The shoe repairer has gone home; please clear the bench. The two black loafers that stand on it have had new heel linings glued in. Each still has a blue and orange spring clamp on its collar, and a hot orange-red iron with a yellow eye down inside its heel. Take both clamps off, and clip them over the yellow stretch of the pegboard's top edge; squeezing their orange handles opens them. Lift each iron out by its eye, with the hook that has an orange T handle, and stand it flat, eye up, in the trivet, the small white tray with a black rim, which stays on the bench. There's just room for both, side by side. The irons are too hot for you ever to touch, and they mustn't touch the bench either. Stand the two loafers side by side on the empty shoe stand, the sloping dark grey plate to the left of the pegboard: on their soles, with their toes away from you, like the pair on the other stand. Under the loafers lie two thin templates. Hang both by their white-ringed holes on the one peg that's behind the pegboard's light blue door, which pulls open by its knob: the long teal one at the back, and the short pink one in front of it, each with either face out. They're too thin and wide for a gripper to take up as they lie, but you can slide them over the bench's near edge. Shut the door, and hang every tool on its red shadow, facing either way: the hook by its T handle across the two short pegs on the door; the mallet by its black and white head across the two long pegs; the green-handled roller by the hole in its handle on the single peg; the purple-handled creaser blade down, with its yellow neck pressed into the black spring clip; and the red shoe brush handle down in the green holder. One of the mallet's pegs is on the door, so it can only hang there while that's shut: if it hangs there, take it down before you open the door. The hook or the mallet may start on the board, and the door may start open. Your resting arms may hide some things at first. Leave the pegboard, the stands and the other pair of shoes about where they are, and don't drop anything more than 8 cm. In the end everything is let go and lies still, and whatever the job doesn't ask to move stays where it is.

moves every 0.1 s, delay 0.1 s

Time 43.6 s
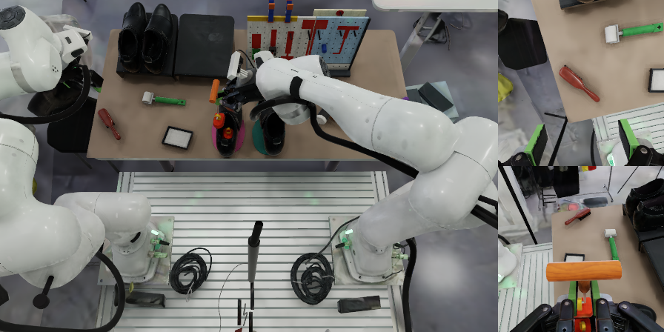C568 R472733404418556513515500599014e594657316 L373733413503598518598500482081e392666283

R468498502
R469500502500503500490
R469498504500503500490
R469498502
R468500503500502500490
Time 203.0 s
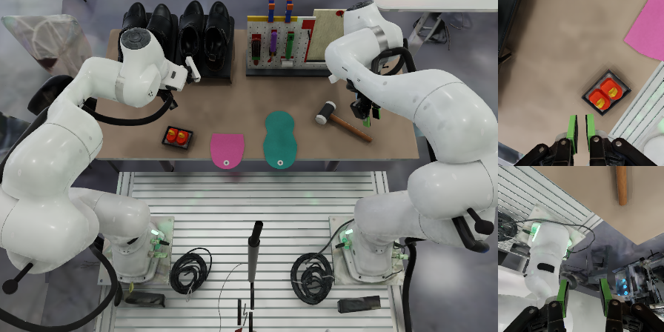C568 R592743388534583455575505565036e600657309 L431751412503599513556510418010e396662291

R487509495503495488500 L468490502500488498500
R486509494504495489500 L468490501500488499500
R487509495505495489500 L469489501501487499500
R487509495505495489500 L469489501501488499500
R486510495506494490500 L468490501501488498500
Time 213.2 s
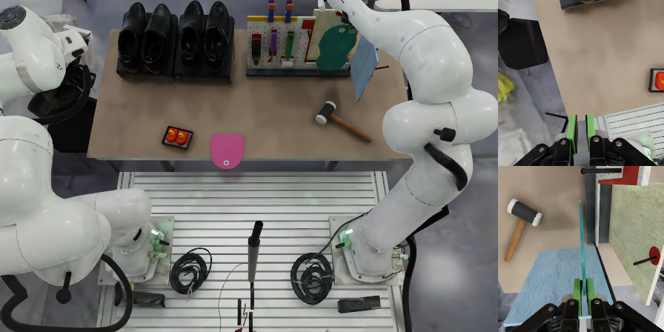C568 R582726466514599503501497600004e594662344 L373732413503598519598501482010e401665285

R506500514
R503500513
R502500512
R502500510
R503500508
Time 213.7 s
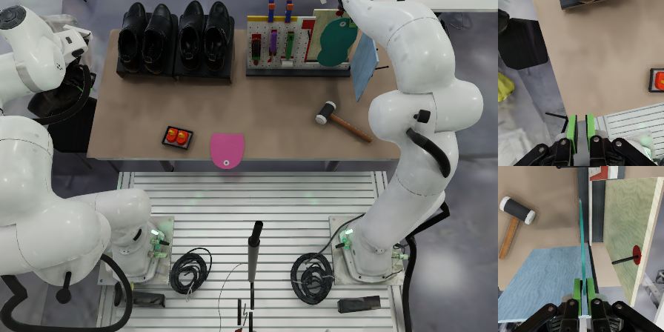C568 R583726471514599501501499600004e590665352 L373732413503598519598501482010e401665285

R502500508
R502500508
R502500509499500500496
R503500505
R502500503
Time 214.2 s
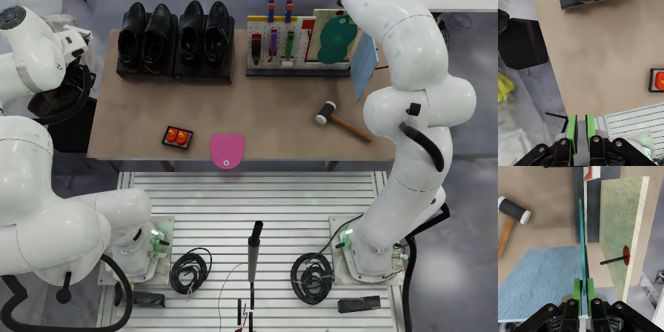C568 R584727475513599500501500600004e589668356 L373732413503598519598501482010e401665285

hold
hold
R501499500
R501499500
R501499500
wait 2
R501500504499500500496
R501501507498501501496
R500503510
R499504511
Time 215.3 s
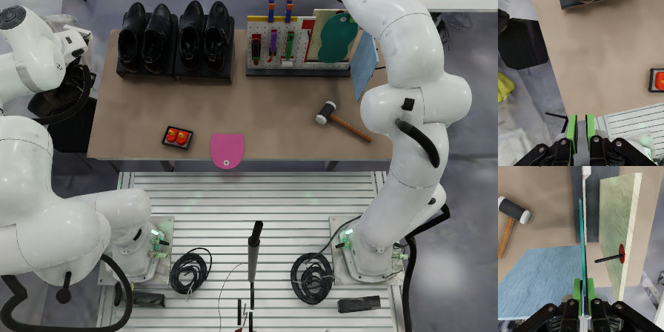C568 R584727477513599499502501600004e588670359 L373732413503598519598501482010e401665285

R499502509
R500502509
R500503509
R500503509
R500502506
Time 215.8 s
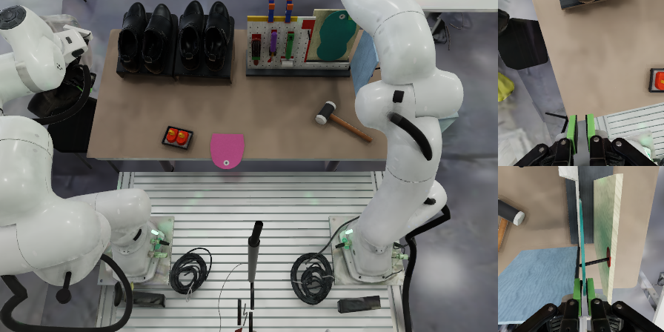C568 R584729481513599499502501600004e587673363 L373732413503598519598501482010e401665285

R500502505
R500502507
R500502507
R500502504
hold
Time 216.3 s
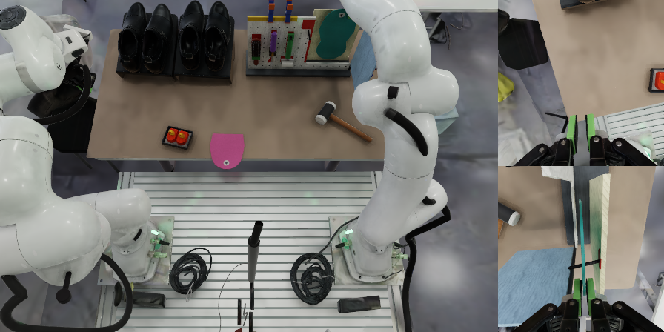C568 R584729483513599499502501600004e586675366 L373732413503598519598501482010e401665285

hold
hold
R499500501500500501514
R499500501500500501507
R500499500500500500505
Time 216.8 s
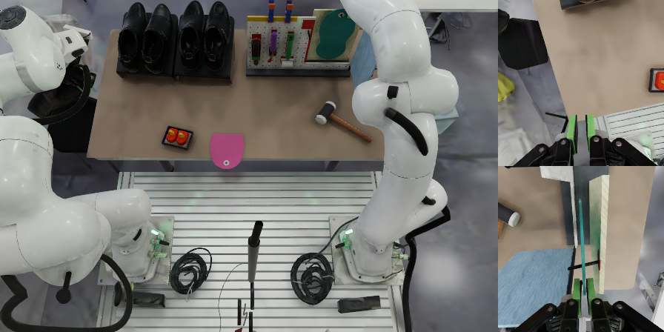C568 R584729483512599499502501600013e586675366 L373732413503598519598501482010e401665285

hold
R499488500
R498476501
R495468499
R494471498
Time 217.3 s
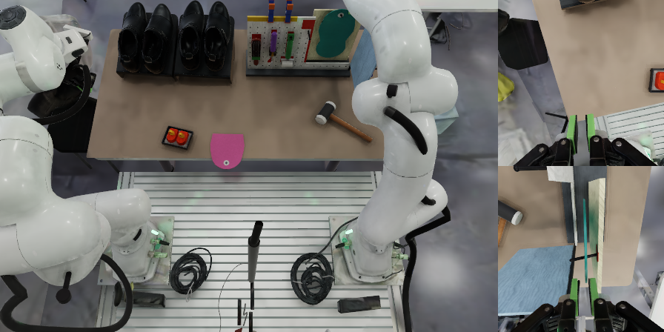C568 R583721483512599499502501600010e587674365 L373732413503598519598501482010e401665285

R487482488503500500500
R481490478506500501500
R477495470508499500500
R479497470507499500500
R481501473507500500500
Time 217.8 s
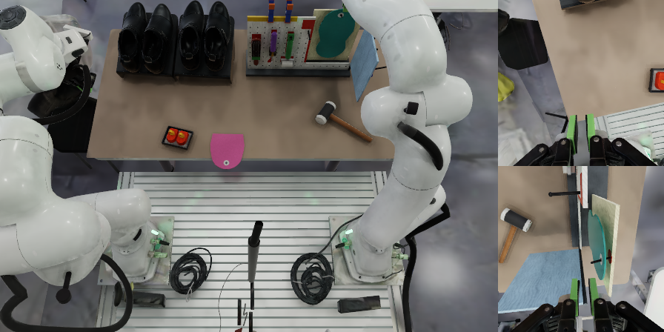C568 R574714473512599508501492600010e589666353 L373732413503598519598501482010e401665285

R480502473507500500500
R488501481505500500500
R488500481505500500500
R485501479506500500500
R476500469508499501500
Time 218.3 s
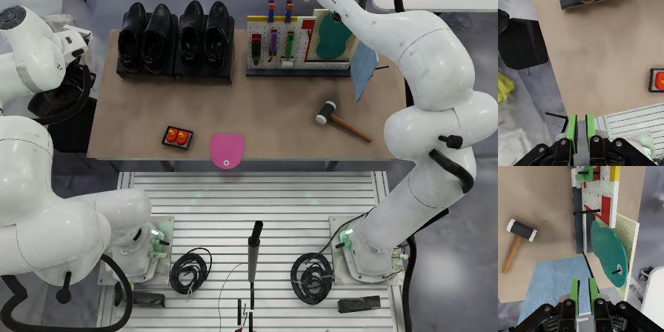C568 R565714462511598518501482598010e596660337 L373732413503598519598501482010e401665285

R487499478505500501500
R491501483505500500500
R484501481506500500500
R475499469508500500500
R488499478505500500500
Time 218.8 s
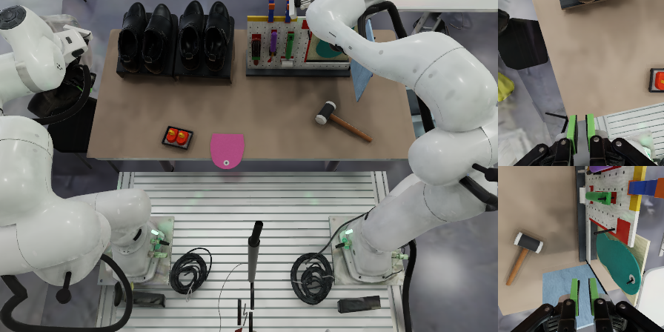C568 R555713448510595529500471596010e604657325 L373732413503598519598501482010e401665285

R490501483504500500500
R484501481506500501500
R476498469508499500500
R487499478505500500500
R489501483504500500500
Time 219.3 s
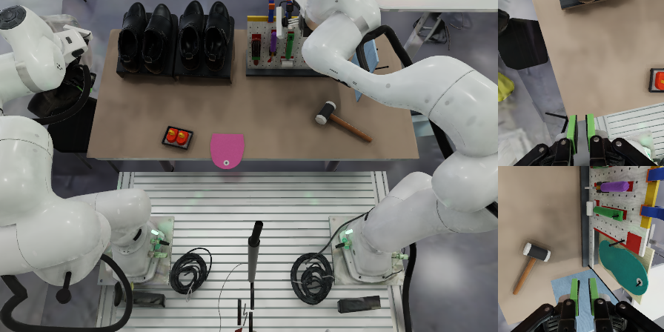C568 R547712436510592537500462593010e611657315 L373732413503598519598501482010e401665285

R484501482506500501500
R477500470508500501500
R488500478505500500500
R489502483505500500500
R482504481506500500500
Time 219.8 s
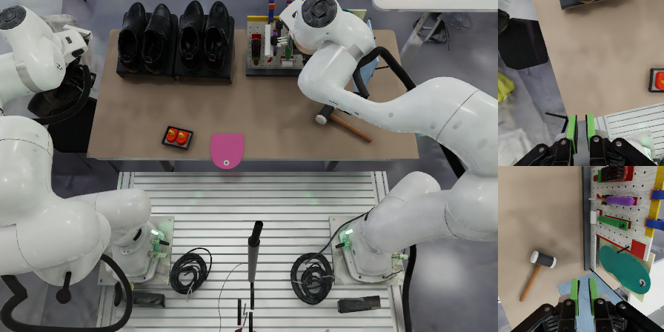C568 R540711427509589546500454589010e615658308 L373732413503598519598501482010e401665285

R475505470508499500500
R487503480505500501500
R489506486505500501500
R483510483506500501500
R475514473508499500500
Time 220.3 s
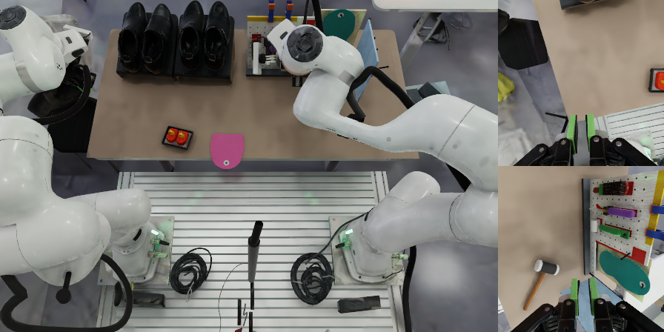C568 R529714416508583555500445583010e617659304 L373732413503598519598501482010e401665285

R487508482505500500500
R489510488505500501500
R484515486506500501500
R477522478508499500500
R487514486505500500500
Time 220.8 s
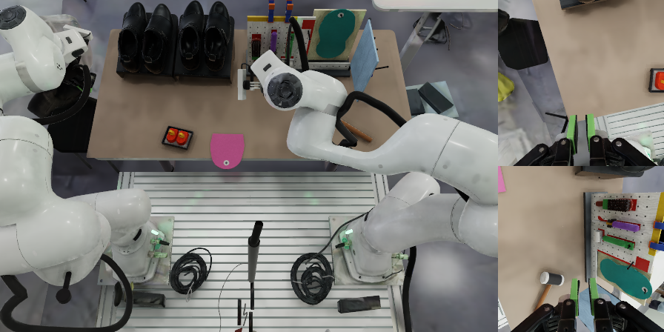C568 R520722405507576564499436577010e616659301 L373732413503598519598501482010e401665285

R488514492504500501500
R484520491505500501500
R478529484507500500500
R487518490505500500500
R489515494504500501500
